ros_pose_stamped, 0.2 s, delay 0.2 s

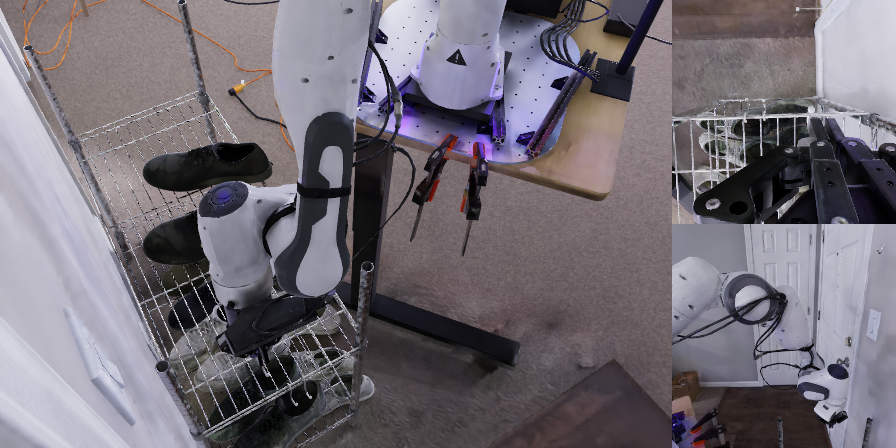R 609 -146 -99, 18 15 -97, 78 -62 5, 5. Camera 947 127 863, -54 -22 -81, -38 93 0
pose: {position: {x: 0.6093, y: -0.1464, z: -0.0985}, orientation: {x: -0.893, y: -0.435, z: -0.115, w: 0.028}}
gripper: {position: 0.0052}

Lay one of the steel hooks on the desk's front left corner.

pose: {position: {x: 0.5718, y: 0.0898, z: -0.0798}, orientation: {x: -0.814, y: -0.551, z: -0.074, w: 0.166}}
gripper: {position: 0.0000}
